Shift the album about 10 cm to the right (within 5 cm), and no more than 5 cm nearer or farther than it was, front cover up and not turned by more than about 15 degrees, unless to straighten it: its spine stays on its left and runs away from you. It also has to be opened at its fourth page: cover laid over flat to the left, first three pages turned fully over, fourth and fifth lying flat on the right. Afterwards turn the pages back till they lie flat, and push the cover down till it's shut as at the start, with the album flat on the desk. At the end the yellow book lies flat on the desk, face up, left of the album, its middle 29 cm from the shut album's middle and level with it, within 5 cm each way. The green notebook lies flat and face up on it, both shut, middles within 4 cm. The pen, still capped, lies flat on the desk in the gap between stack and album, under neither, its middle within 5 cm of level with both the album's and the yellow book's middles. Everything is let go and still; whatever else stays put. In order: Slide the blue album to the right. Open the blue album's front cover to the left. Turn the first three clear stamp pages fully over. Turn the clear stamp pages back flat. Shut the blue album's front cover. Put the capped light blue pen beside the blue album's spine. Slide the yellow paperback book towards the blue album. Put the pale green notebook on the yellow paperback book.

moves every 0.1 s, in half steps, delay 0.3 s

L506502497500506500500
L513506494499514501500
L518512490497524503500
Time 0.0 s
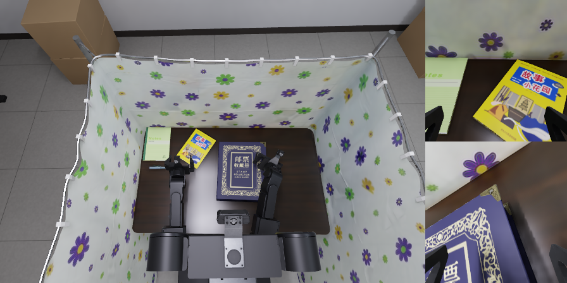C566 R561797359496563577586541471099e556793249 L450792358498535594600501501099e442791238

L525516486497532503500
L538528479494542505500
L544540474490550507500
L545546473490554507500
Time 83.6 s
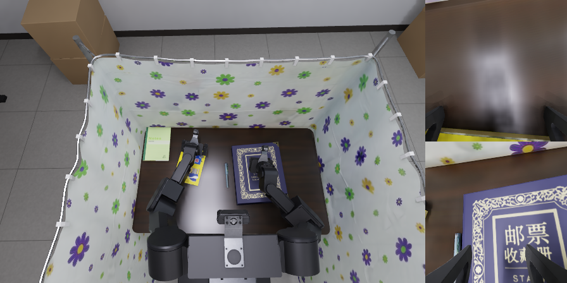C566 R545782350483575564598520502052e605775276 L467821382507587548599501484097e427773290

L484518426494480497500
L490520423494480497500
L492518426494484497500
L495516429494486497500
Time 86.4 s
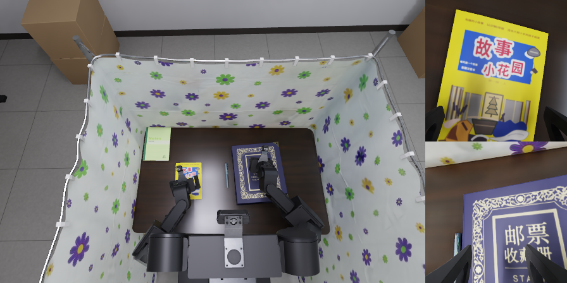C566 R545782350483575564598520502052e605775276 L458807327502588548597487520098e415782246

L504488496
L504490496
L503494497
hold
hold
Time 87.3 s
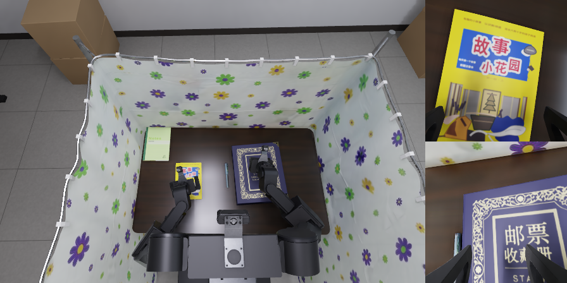C566 R545782350483575564598520502052e605775276 L459805326503587549597486519098e415782245

L479518516
L457534530499502501500
L443548541499502501500
L442556534497500506500
L455558522497496506500
L478552512
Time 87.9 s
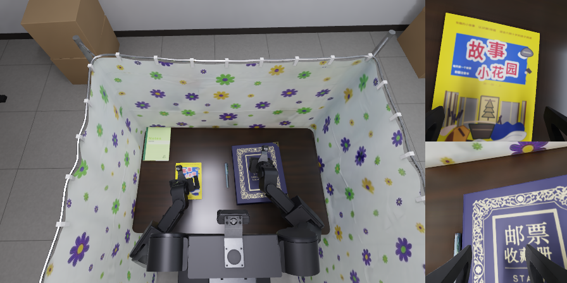C566 R545782350483575564598520502052e605775276 L459807328509587549597482514098e413780245

L486548505
L511534501
L534524499493496498500
L558514504
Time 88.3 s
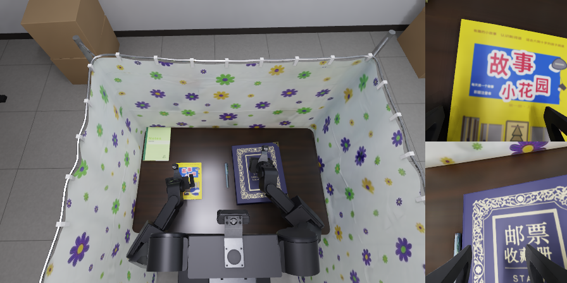C566 R545782350483575564598520502052e605775276 L451816333506586550598486513098e410779244

L573512506
L582508513
L583506511
L569508511
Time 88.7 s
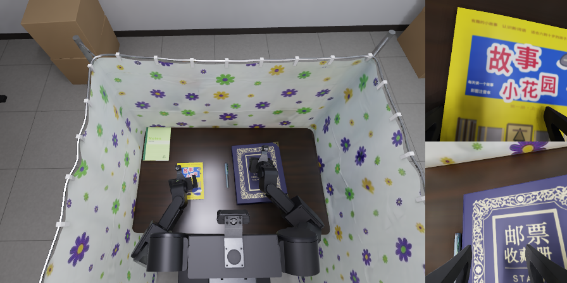C566 R545782350483575564598520502052e605775276 L456819332504587549598487516098e415782245

L559506511
L529486511
L511468509
L480438523504500499500
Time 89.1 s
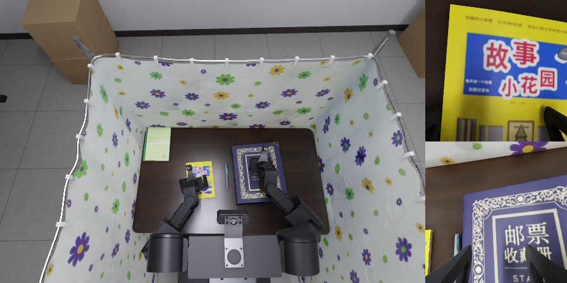C566 R545782350483575564598520502052e605775276 L469820333505587549598485515098e424786249

L463412536508498500500
L423432567511490503494
L401462590513486505494
L379488596507480507491
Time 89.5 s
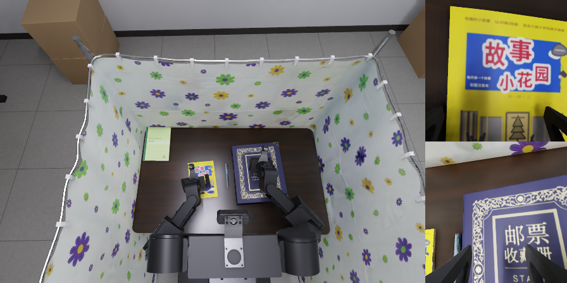C566 R545782350483575564598520502052e605775276 L470815332506589545598486515098e424786252

L374506593502480509495
L375506594504480507492
L374504590504478507494
L372504591502478509491
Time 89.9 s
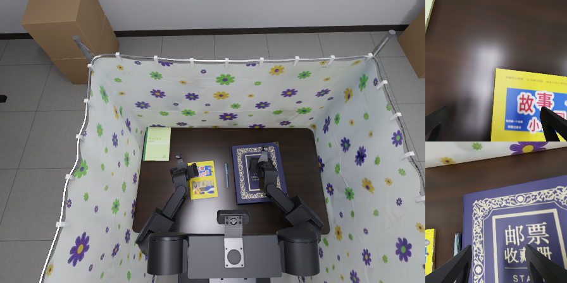C566 R545782350483575564598520502052e605775276 L454807347501586551597487521088e416781259

L374504590501478507494
L372504589503478506491
L373506586503478506494
L382508575501480504493
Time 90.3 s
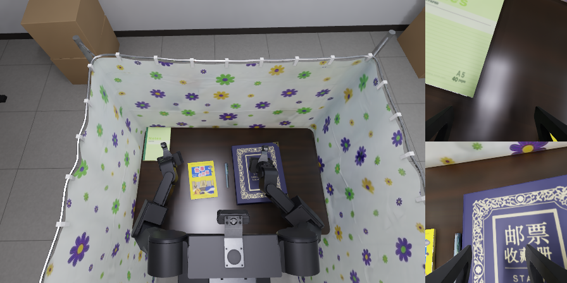C566 R545782350483575564598520502052e605775276 L435807361492584554595490529079e412777266

L393506570500480503500
L417506551499484501500
L439506537499488499500
L464506517499492499500
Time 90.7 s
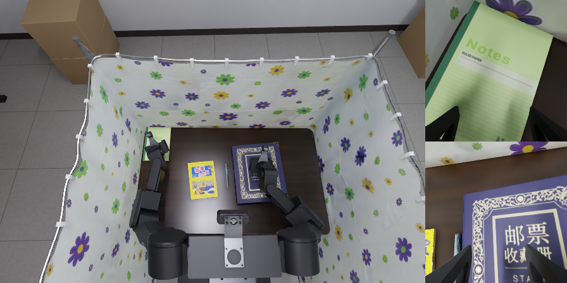C566 R545782350483575564598520502052e605775276 L412807379481581556591493540067e409771276

L478504506499494499500
L488498505
L490496507
L490496507
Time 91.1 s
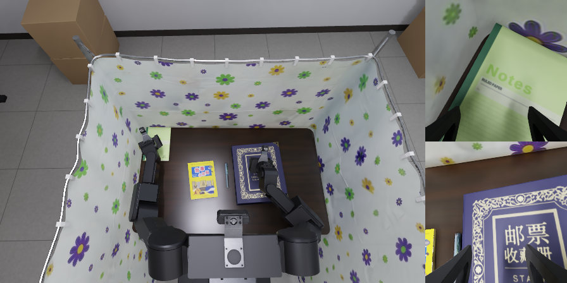C566 R545782350483575564598520502052e605775276 L404808384478581555589495544066e409768282

L490496507
L493496504
L497498503
hold
hold
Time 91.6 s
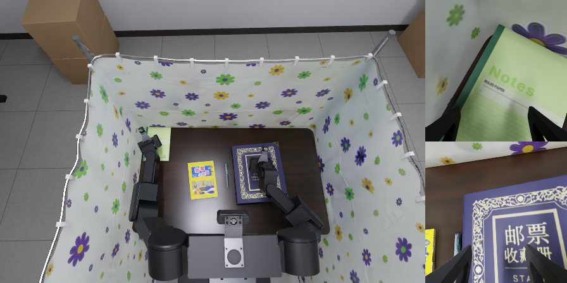C566 R545782350483575564598520502052e605775276 L403808385477581554589494545066e409767282

hold
hold
hold
L489510512
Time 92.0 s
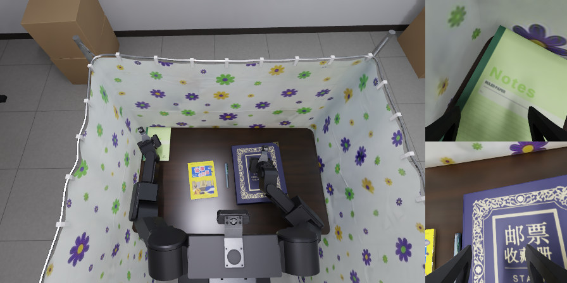C566 R545782350483575564598520502052e605775276 L402808385477581554589494546066e409767282

L480522523
L467538532
L463550536
Re511488509 L476544521493498498500
Re514486512 L491546505493498498500
L503550503
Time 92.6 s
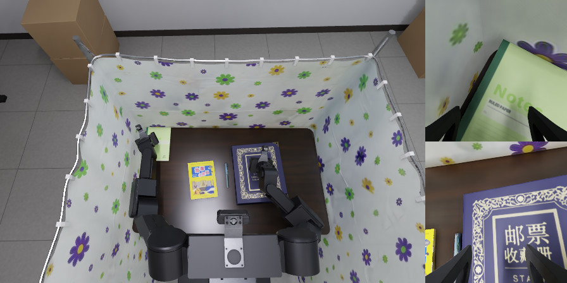C566 R545782350483575564598520502052e605775276 L397811391477579557589494545066e409765287

L510552499
L513542496
L526522498
L541514498496504498500
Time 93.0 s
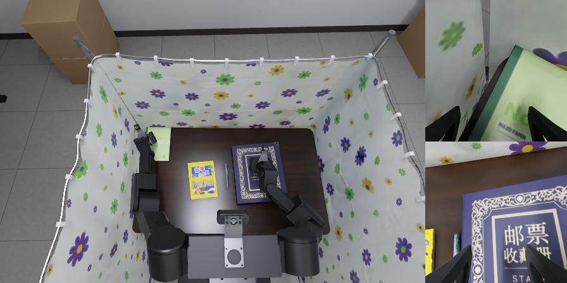C566 R545782351483575564598520502052e606774277 L393818393477580555589494546066e410762292

R488506514499498501500e502488523 L571512495494512497500
R476510527497498503500e490490533 L596508496496520496500
R468514548497498503495 L602508497499524499494
R459530556491498505495 L592508495497522500494
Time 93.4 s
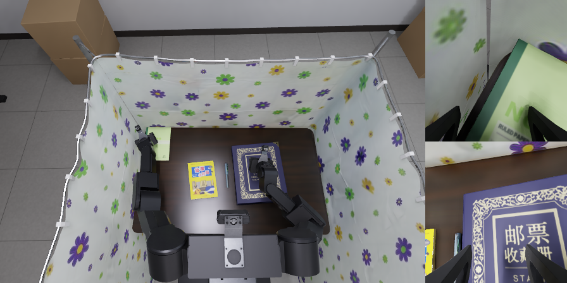C566 R544782350482575564598521502052e606773278 L395820393477581554588494547066e412763293

R455530552490498507500 L578510491497516500500
R458524555493500507500 L577510493497516497500
R460526557493500507500 L580512490496518498500
R457528557490500507500 L577512490496518498500
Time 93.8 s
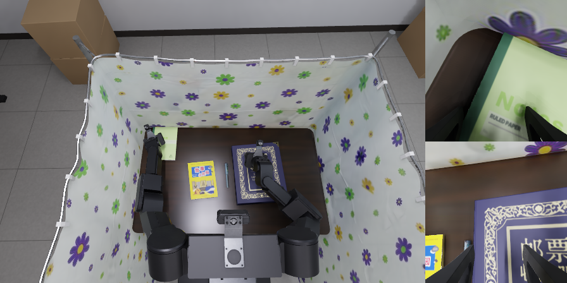C566 R538784358478576561597524505047e602772285 L408820394484582555592493538060e414765292

R457526560491500505500 L583512490497518500495
R459528562493500507500 L583510490496518498495
R459528559490500507500 L581510488496518498500
R456534553490500507493 L580508490497518500500
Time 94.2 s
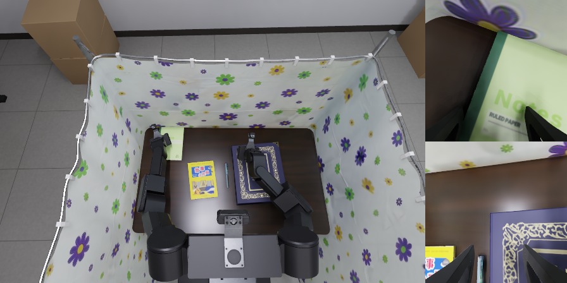C566 R529788368472577557596529507047e594773292 L417820393489583554595492531059e417767292

R455536554493500504493 L578510488497518500500
R454542547491502505500 L580510490496518498500
R453548540493502504500 L581510488496518498500
R450554534494502503500 L580508490497518500500e530518497
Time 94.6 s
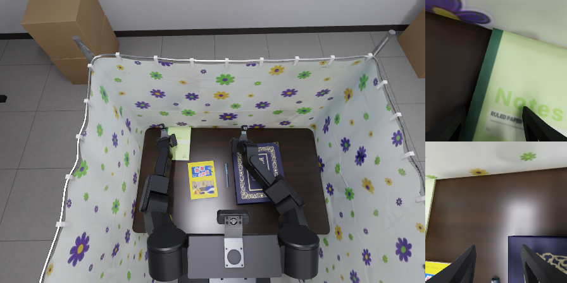C566 R520792378468578554594533509042e585772299 L428820393494584553597492524055e419768292

R450556529493502501500 L580508490499518499500e530518497
R451560523492502500500 L586508487497516494495
R449558522494502500500 L580510484496514498495
R457554515 L571508487497512500500
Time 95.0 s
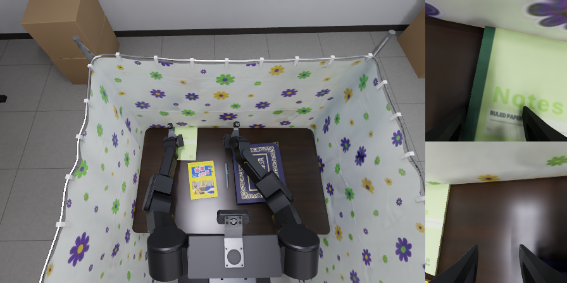C566 R510799386466578553593535509039e575771303 L439820393498585552599493514055e422770293

R467544505493500501500 L577508490499510499500
R480532505 L571510489499508499500
R487524506 L567510488499508499500
R484518503 L560510489497506500500
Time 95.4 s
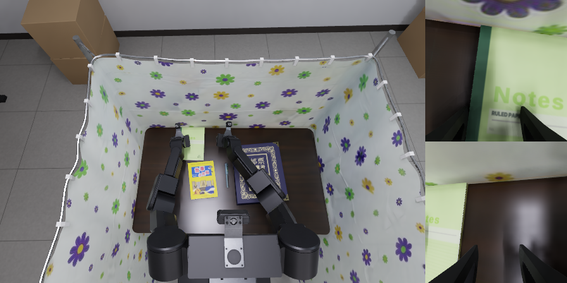C566 R502807390466578553593535508039e567771306 L447820393502586551599492510051e426771294

R483514502 L549510488497506500500
R486508499 L547510490497508500500
R493506498 L543508491499506501500
R494504500 L543508491
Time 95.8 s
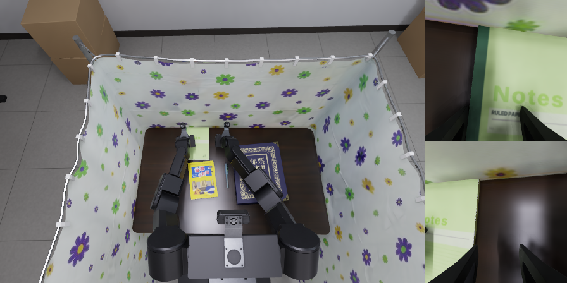C566 R500811391466579551593535508039e564770307 L455820393503586551599491509050e430772295

R493504498 L544508489499506499500
R494504500 L544508489499506499500
R494502500e502492509 L536508489
Re505492509 L529508490
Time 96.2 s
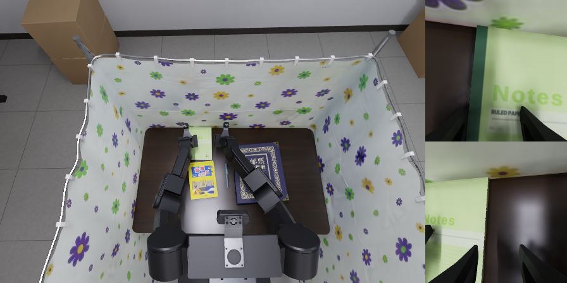C566 R499812391466579551593535508039e563770307 L458820393503586551599492509050e432772295

R504500502 L522508491
R504504499 L520508490
R503506497 L520508490
R503506497 L519508491
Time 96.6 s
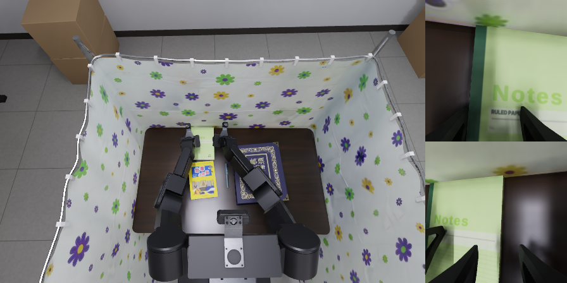C566 R497811391464578551592537508039e562769308 L462820393504586551599491508050e434773296

R503506497 L519510491
R506504497 L516510491
R506504497 L512508492
R504502499 L503508492
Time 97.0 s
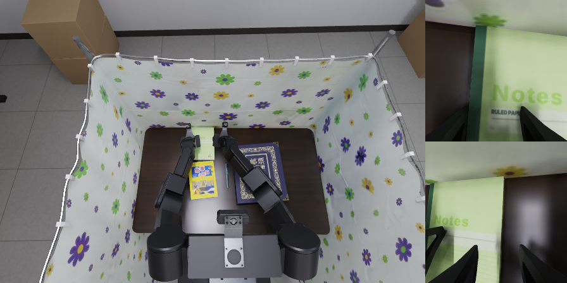C566 R497811391464578551593537508039e562769308 L462820393504586551599491508050e434773296

L499508493
L499510493
L497508494
L497508494
